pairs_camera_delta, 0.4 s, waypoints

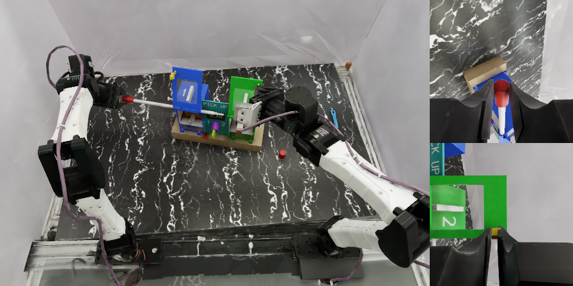R 116 -147 827, -62 -52 58, 5 -77 -64, 9. L -310 -149 991, 7 -6 100, 16 -98 -7, 18. Camera 967, -3 -51 -86

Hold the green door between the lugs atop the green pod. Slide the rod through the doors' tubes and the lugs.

R: position x=+0 y=+0 z=+0 rotation rx=+0.0 ry=+0.1 rz=-0.1 grip=-9 | L: position x=+24 y=+7 z=-3 rotation rx=-0.9 ry=+1.5 rz=+0.0 grip=-4
